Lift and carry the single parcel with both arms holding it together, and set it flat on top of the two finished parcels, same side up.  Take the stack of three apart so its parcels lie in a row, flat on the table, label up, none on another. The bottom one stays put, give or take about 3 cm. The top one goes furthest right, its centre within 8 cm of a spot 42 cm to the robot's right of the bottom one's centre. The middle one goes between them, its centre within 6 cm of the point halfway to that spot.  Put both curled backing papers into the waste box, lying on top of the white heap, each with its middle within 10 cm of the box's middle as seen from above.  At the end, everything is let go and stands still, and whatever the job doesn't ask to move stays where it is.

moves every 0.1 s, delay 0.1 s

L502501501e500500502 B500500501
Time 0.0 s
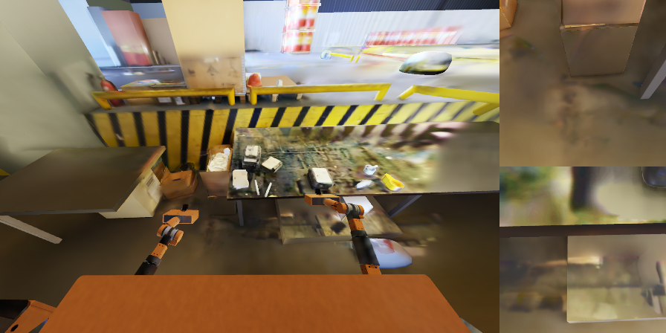C542 R602693388500568573600500500088e607655256 L405705372498567575600504498088e401658239 E500543

R499499501 L508505504499503500500e501500506
R499498502 L516510510498507499500e502500513
L524512516498509498500e504499520
L531512521499511498500e505498525
L537512525499513498500e506497531
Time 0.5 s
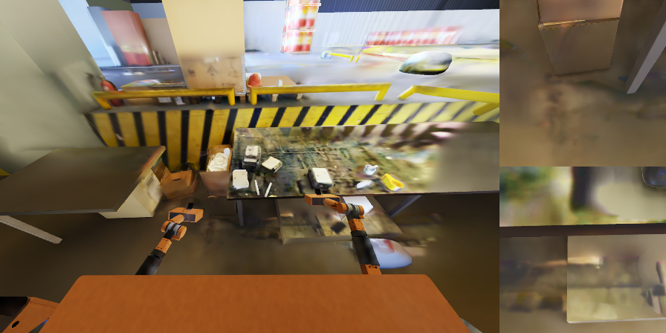C542 R602693388500568573600500500088e607655256 L412709376506569573600502490088e402658243 E500543

L541511528499514497500e507495536
L545507532501515496500e508493539
L547503533502515496500e509490542
L547498534503515496500e509487543
L546492535504514496500e510484545
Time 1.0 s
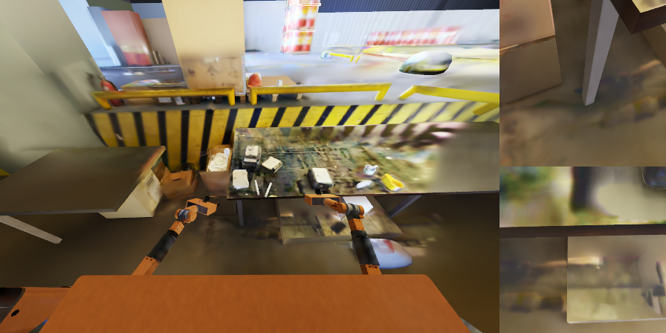C542 R602693388500568573600500500088e607655256 L438714393532567567592495461088e407654265 E500543

L544488535505513496500e510482544
L542484535506512496500e510480543
L537481534506510497500e509478541
L533478532507508498500e509477538
L528478530507506498500e508477534
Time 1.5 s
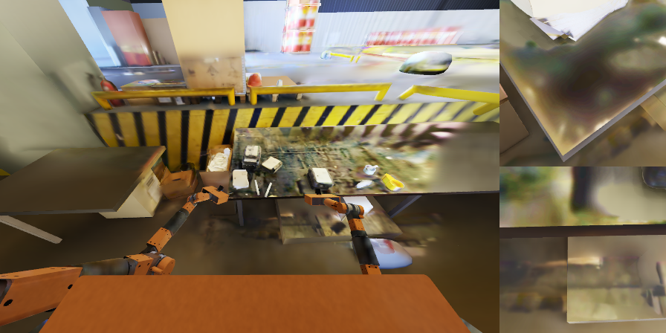C542 R602693388500568573600500500088e607655257 L461706411551557564581494441088e412644287 E500543

L523479527506505498500e508477531
L518479524505504499500e507478527
L514481520505503500500e506481522
L510485516504502500500e504484517
L506490511503501500500e503488512
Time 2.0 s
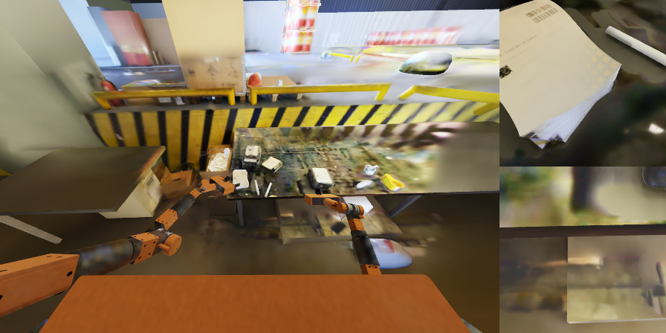C542 R602693389500568573600500500088e607655257 L473695423558549565575498434088e416633301 E500543

L502495507e501493507
L499500502e500497503
L498502500
L498502499
L498502499
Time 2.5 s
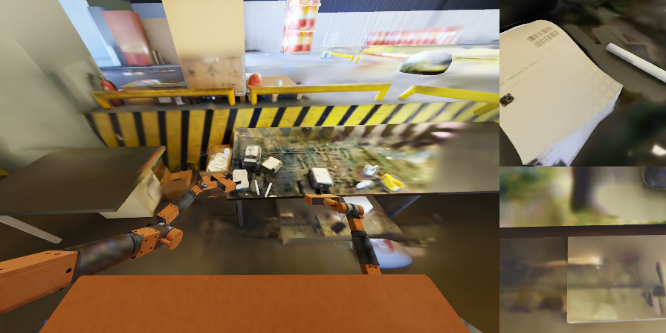C542 R602693389500568573600500500088e607655257 L475693426559547566575499434088e417630305 E500543

L497503499
L497503499
L499502499
hold
hold
R500498500500500500460 L500500506500500500475
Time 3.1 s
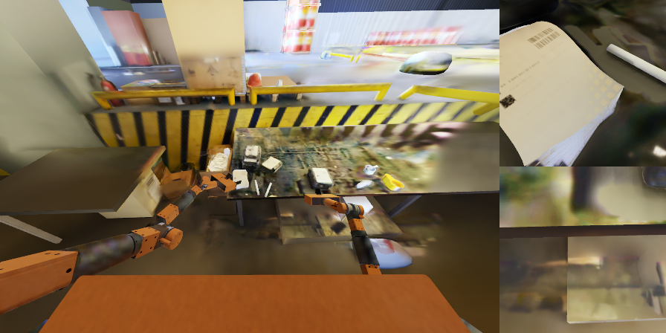C542 R602693389500568573600500500088e607655257 L475692426559547566575499434088e418629306 E500543

R500497500500500500460 L501500512500500500475
R500496500500500500460 L501498515500500500484
R500496500500500500460 L503495516501500500495
R500496500500500500460 L503495516
R501498500500500500460 L502500514
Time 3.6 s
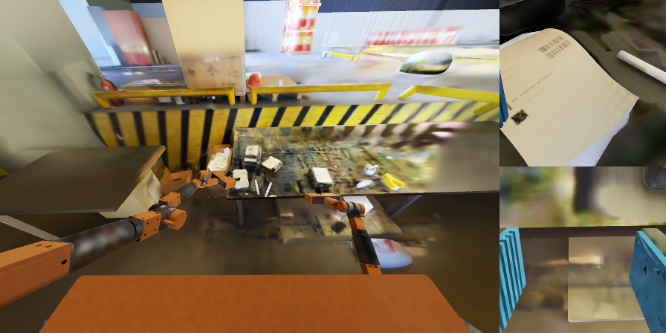C542 R601690388499568573600500501036e607656257 L475691432559547566575500434065e421618315 E500543

R501497501501500500471 L502502514
R500497501501500500483 L502502514
R500497501 L502500515
R501497501 L502501514
R501497501 L502501514
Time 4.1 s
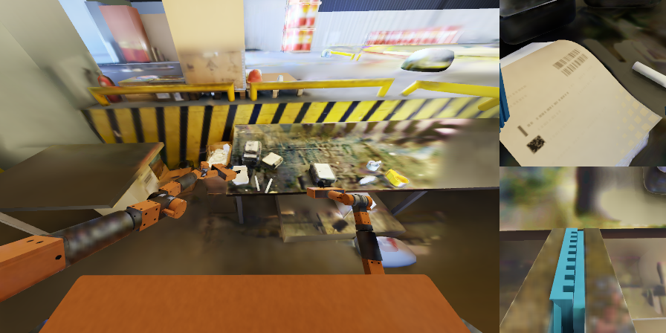C543 R595672389500568573600500500000e600650262 L470675441559547566575500433064e415604323 E500543

L501501508
R500499501 L501502507
R500499500 L501501509
R501498501 L501501510
L501501509
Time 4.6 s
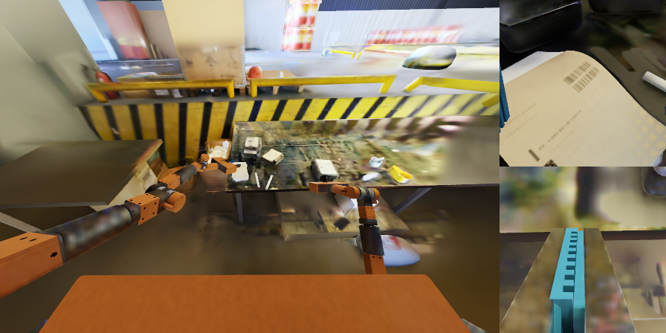C542 R597661388499568573600500501000e604649266 L472666444558547566575500434064e418598324 E500543

R500498501 L501501508
L502501507
R500499501 L501501506
R501499501 L501501506
L501501505
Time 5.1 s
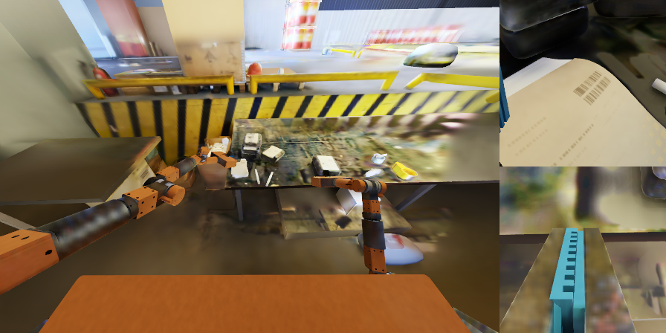C542 R592651382500568573600500499000e598646265 L470656444560547565574500433064e414591324 E500543

L501501505
R500500500e500511511 L501501504e502501505
R500499501 L500502504e503501505
R500497500 L500499505
R500495500 L501500505
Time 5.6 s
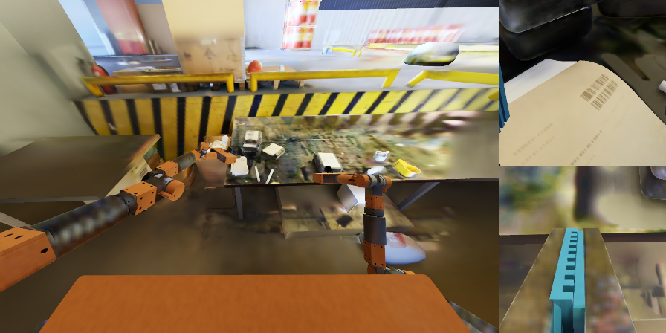C543 R600647385500568573600500500000e607647272 L476653447559547566575500434064e422589326 E500543

R500496500 L501500505
R501496500 L501501505
R501496500 L501501504
R500495500 L501501504
R500494499e501505513 L501502503
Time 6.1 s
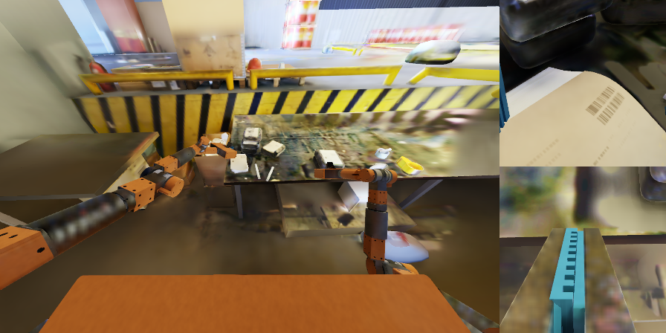C541 R593631394498568573600500502000e603636285 L470636456558547567576500435064e417576332 E500543

R500495500 L500502502
R500496499
R500496499
R500497500
hold
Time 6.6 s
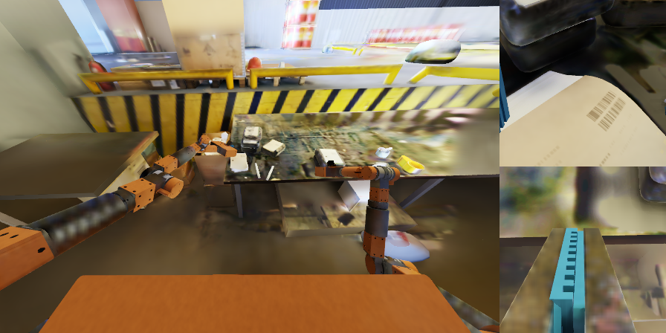C542 R600634388499568573600500501000e608641281 L477640452558547566575500434064e422583329 E500543

hold
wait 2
L505498498500501500500e501502500
L519493492499505500500e502505498
L536486483497509501500e504510497
L547482474496512502500e507513495
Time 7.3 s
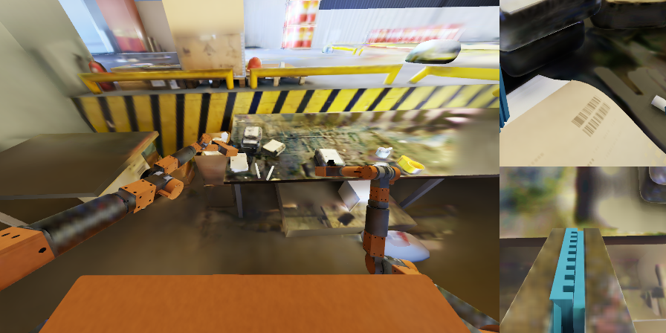C542 R600633388499568573600500501000e608641281 L482638450561548563572499430064e423584328 E500543

L550481467495512504500e508515494
L545482464495510506500e508517493
L538483464496507507500e508517493
L529486467496504507500e507515494
L521489474497502506500e506511495
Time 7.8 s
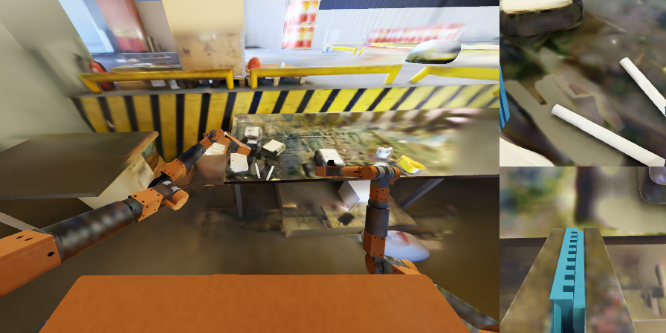C542 R600633388499568573600500501000e608641281 L504628432565560547559499419064e426591325 E500543

L512492485499500503500e503507497
L505497494e501504498
hold
hold
hold
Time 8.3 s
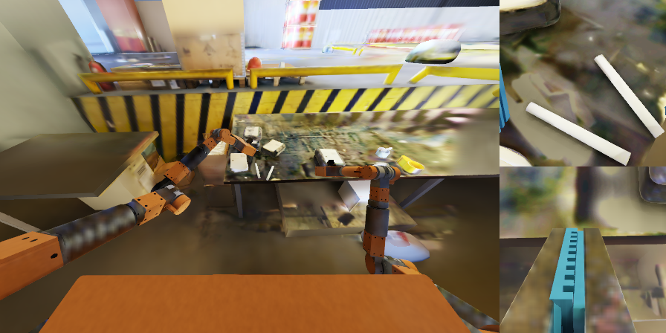C542 R600633388499568573600500501000e608641281 L509626427563563545558500419064e428595323 E500543

hold
L503504497e502502499
L511514487499500503500e506510495
L522525473497500506500e513519489
L534532459497500507500e519527482
L542532450498499507500e523534476
L546527443499497505500e526537470
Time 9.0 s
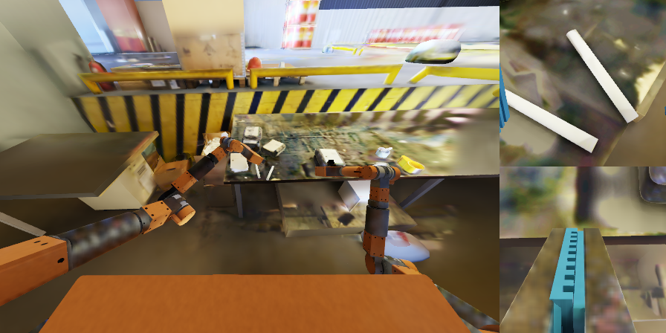C542 R600633388499568573600500501000e608641281 L518636414556570544560503420064e434603318 E500543

L547517440501495502500e527537466
L546506439502493499500e527534464
L542494441502492496500e526529464
L537485447502492494500e524524466
L529482456502493493500e521518470
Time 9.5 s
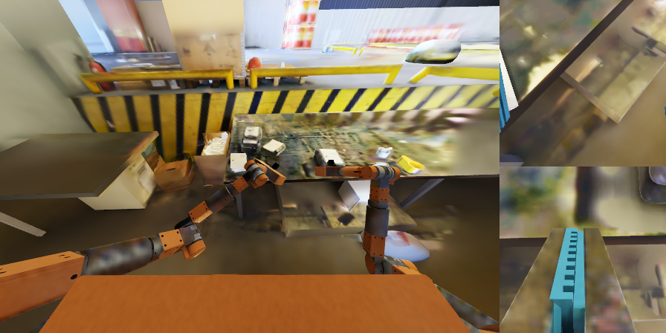C542 R600633388499568573600500501000e608641281 L540639385550568553570505429064e447620302 E500543

L520482467501494493500e515514476
L511489480500496495500e509508485
L505496492e503504494
L501500498
hold
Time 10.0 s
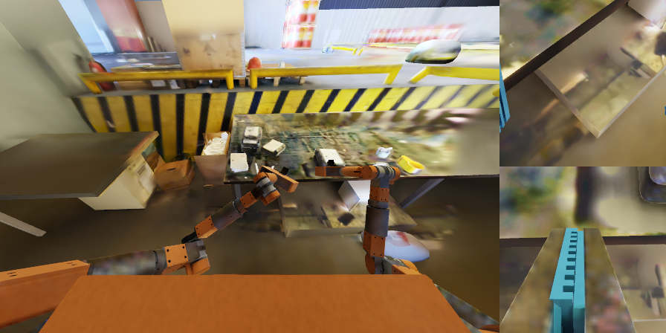C542 R600633388499568573600500501000e608641281 L547633373551564558575500434064e453625293 E500543

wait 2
R499502502499499500500e500499502
R494506506498495499500e502497506
R488510512496490497500e504494510
R484513517495485496500e505490516
R481515520494482495500e507487519
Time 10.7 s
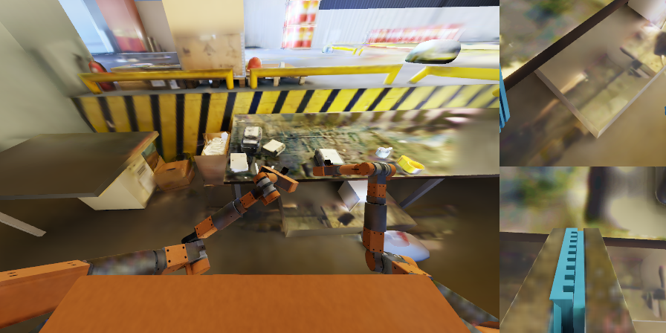C542 R597636391493571570599498511000e609638285 L548633373551564558575500434064e453625293 E500543

R480518521493480495500e508484522
R480518522494477496500e509481524
R483518521494477497500e510479524
R486516520495477498500e511477525
R489513518496478499500e511475525
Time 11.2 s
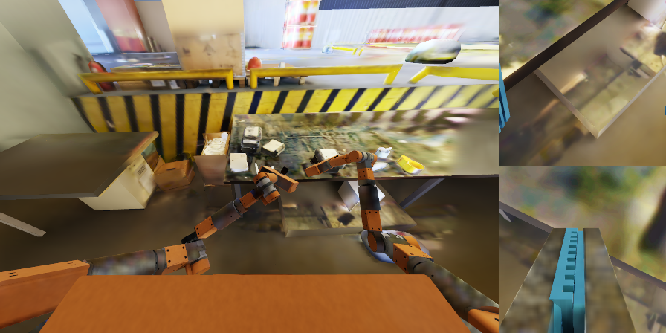C542 R586646402473580554586495551000e613629296 L548633373551564558575500434064e453625293 E500543

R494511516496480500500e511474523
R499508515498482501500e510474522
R503505514499485502500e510476519
R505503512500488502500e509477517
R506500511501490502500e508479514
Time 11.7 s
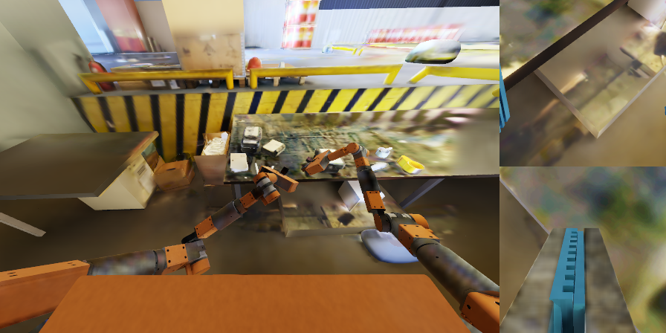C542 R583651410455581538563498577000e618617307 L548633373551564558575500434064e453625293 E500543

R507499508500492502500e506482512
R506498506500495502500e504486509
R503498504501497502500e503493504
R502500502e501498501
hold
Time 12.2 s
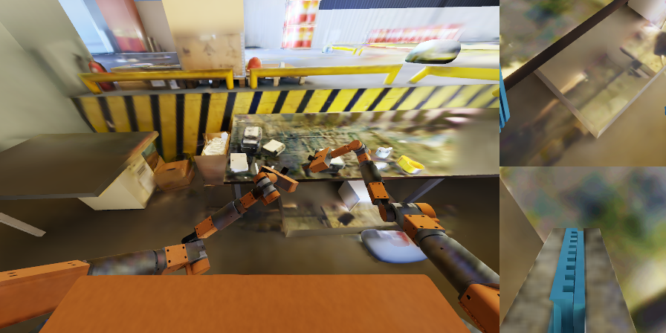C542 R586651413448579534554500584000e621610312 L548633373551564558575500434064e453625293 E500543

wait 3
B505501500
B510501500
B515502500
B518503500
B518504500
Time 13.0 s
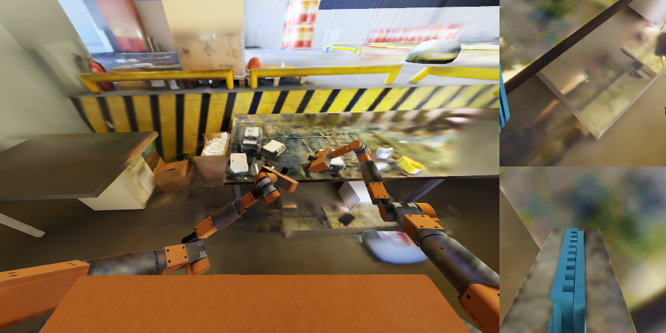C542 R588652415448579533553500585000e624611314 L550634374550564558576500435064e456626293 E500543

B518504500
B518504500
B518504500
B519504500
B519504500
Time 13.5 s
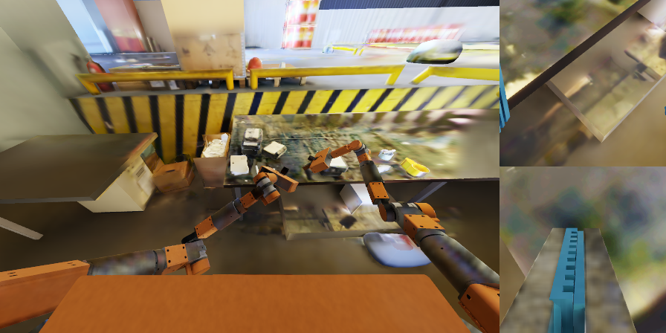C542 R584655415448579533554500584000e620613314 L546637375551564558575500434064e451628294 E500543

B519504500
B519504500
B518504500
B518504500
B518504500
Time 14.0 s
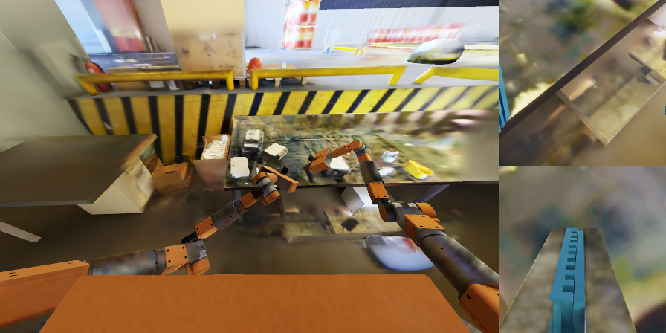C542 R582651414449579534554500584000e617609312 L543633374551564558575500434064e448625293 E500543

B518504500
B519504500
B519504500
B519504500
B518504500
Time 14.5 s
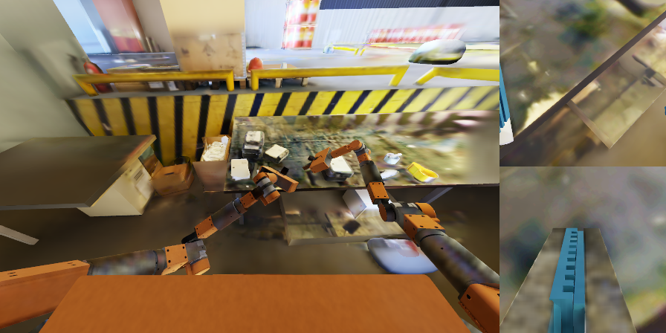C542 R585653413449579534555500584000e620611311 L546635373551564558575500434064e451627293 E500543

B518504500
B518504500
B518504500
B519504500
B519504500
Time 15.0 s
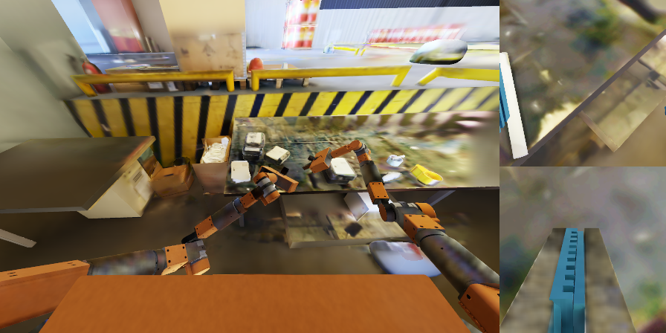C542 R584653417448579533554500584000e619611315 L546635376551564558576500434064e451626295 E500543

B519504500
B519504500
B518504500
B518504500
B518504500
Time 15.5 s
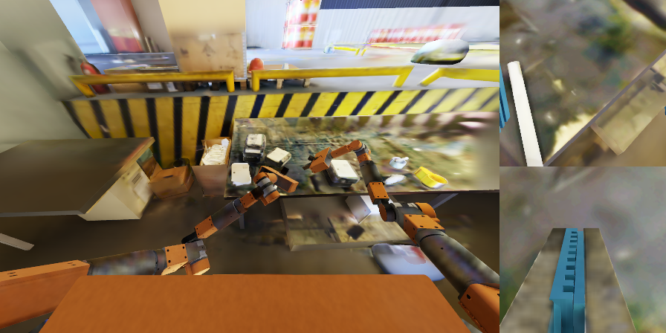C541 R584648414449579534556500583000e617606312 L545630375552564557574500433064e449622296 E500543

B518504500
B519504500
B519504500
B519504500
B519504500
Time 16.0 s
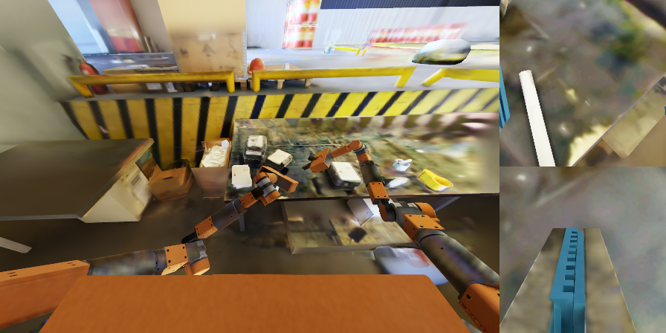C542 R585654416448579534554500584000e621612314 L547636375551564558575500434064e453628295 E500543

B518504500
B518504500
B518504500
B518504500
B519504500
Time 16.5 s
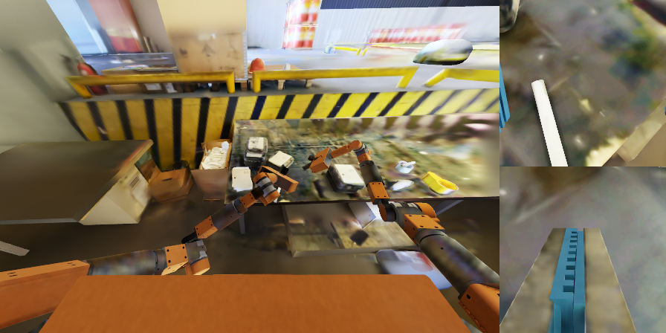C543 R584652415448579533554500584000e620610313 L546633375551564558575500434064e452625294 E500543

B519504500
B519504500
B519504500
B518504500
B518504500
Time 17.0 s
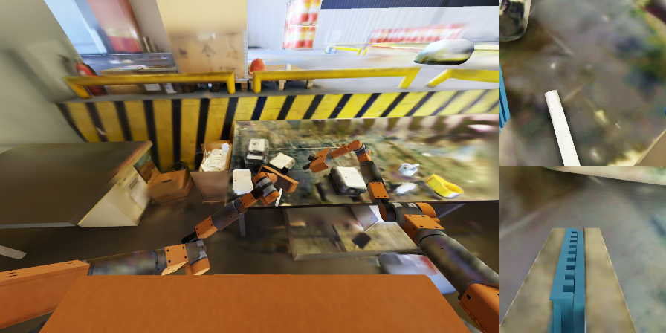C542 R585651412448579534554500584000e620609311 L546632372551564558575500434064e452624291 E500543

B518504500
B518504500
B519504500
B519504500
B519504500
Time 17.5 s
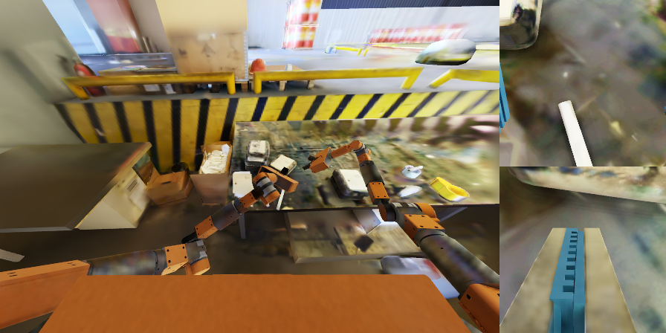C542 R583653413449579534555500584000e617612311 L544635373552564557575500433064e449627293 E500543

B518504500
B518504500
B518504500
B518504500
B519504500
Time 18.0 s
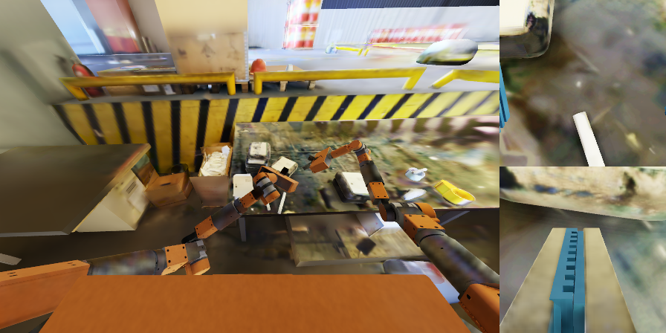C542 R583652416448579533554500584000e619610314 L545633375551564558575500434064e450625294 E500543

B519504500
B519504500
B518504500
B518504500
B518504500
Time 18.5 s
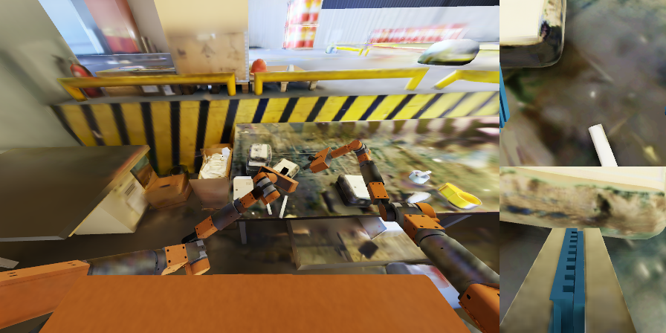C542 R582653414449579534554500584000e617611313 L544635374551564558575500434064e449627294 E500543

B518504500
B519504500
B519504500
B519504500
B519504500
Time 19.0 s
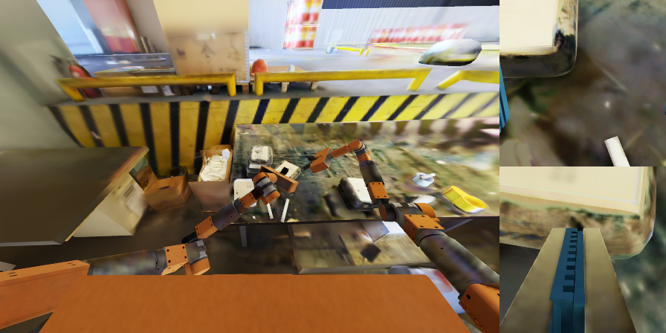C542 R584650412449579534555500584000e618609310 L545632372551564558575500434064e450624292 E500543

B518504500
B518504500
B518504500
B518504500
B519504500
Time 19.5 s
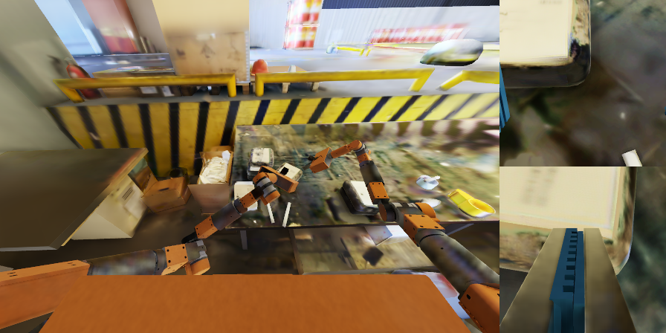C542 R585654409449579534555500583000e619612307 L546635370552564557574500433064e450627290 E500543

B519504500
B519504500
B518504500
B518504500
B518504500
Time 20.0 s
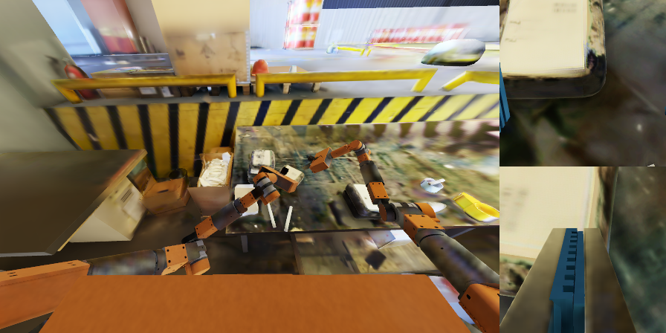C542 R584650415448579534554500584000e620608314 L546632375551564558575500434064e451623294 E500543

B518504500
B519504500
B519504500
B519504500
B519504500
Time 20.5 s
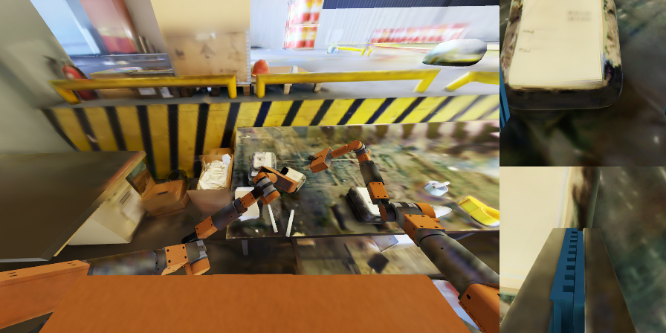C542 R583652411449579534555500584000e617610309 L544633371552564558575500433064e449625291 E500543

B518504500
B513503500
B508502500
hold
hold
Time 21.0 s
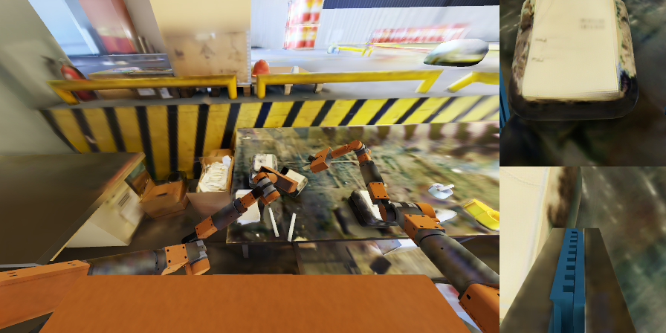C542 R582651412449579534555500584000e617610310 L544633372551564558575500434064e448625292 E500543

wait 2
L501514504e497505497
L501548509501499499500e490514490
L498576509e484522484
L495569503500500501500e486518486
L496531499e493509493
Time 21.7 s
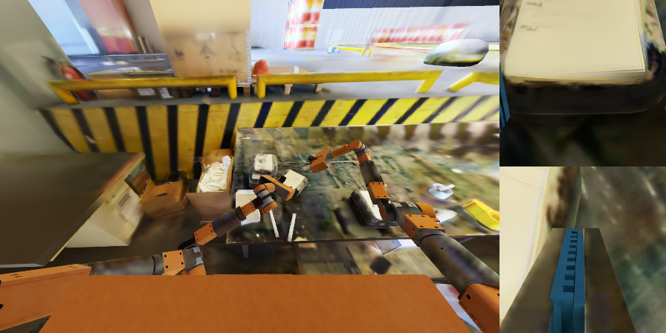C542 R582651412449579534555500584000e617610310 L544653376552562559575500434064e445630289 E500543

L498508499
hold
hold
hold
R500506502 L501502500
R500511505 L501503501
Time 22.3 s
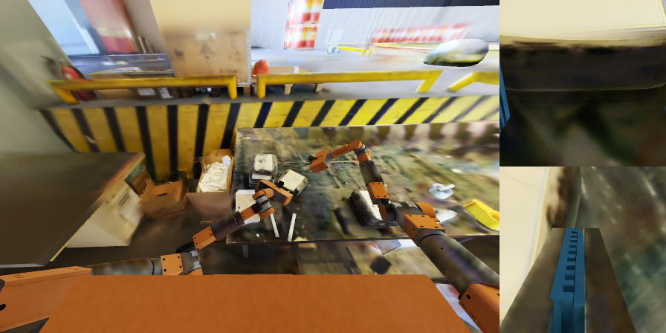C542 R582652412449579534555500584000e617610310 L543659375551563559575500434064e443632287 E500543

R499513505 L500504501
R499512505 L500504501
R499513505 L500505501
R499513505500501501500 L500506501
R499514504 L500507501e504502494
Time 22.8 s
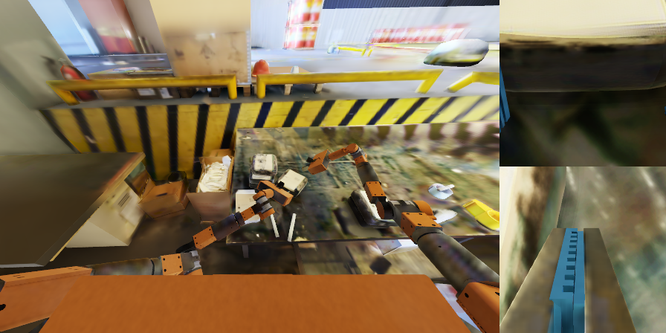C542 R583658415449579535555500583000e615609312 L544660376552562559575500434064e443632287 E500543

R499514503 L500507501e504502494
R499513501 L501509500
R499511501 L501511501
R499511500 L500512500
R499510499 L500510500
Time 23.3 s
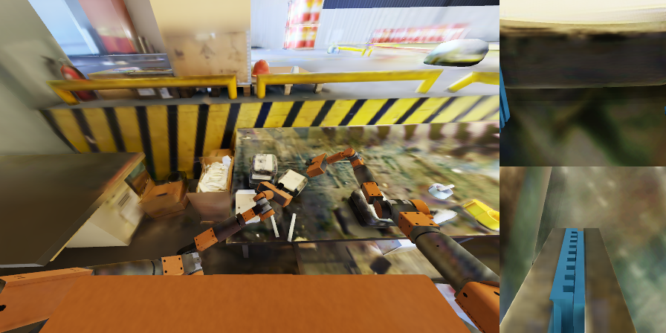C542 R582665417449578535556500583000e613608312 L544664377552562559575500434064e444632285 E500543

R499508500 L500509500
R500507500 L500508500
R499506498 L501507501
R498506498 L502506502
R498506498 L502505502
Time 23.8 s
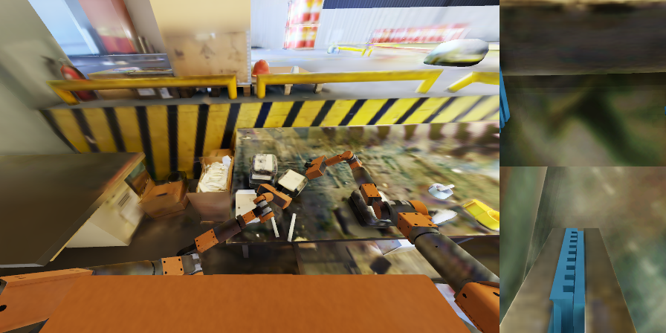C542 R582669416449579535556500583000e612609312 L544668377552562559575500434064e444633285 E500543

R498505498e494506497 L502505502
R499504498e494506497 L501504502
R496502498 L502502502
R497501497 L503501503
R497501496 L503501504
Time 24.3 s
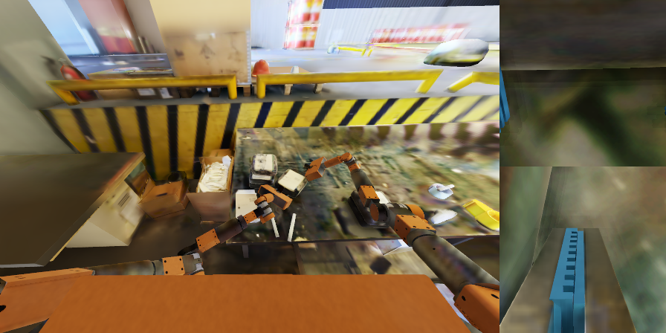C542 R581670415449578535556500583000e611611311 L545671377552563558575500434064e446632285 E500543

R497501497 L503501504
R497501497 L503500503
R497501496 L503500503
R497501496 L503501503
R497501497 L503501504
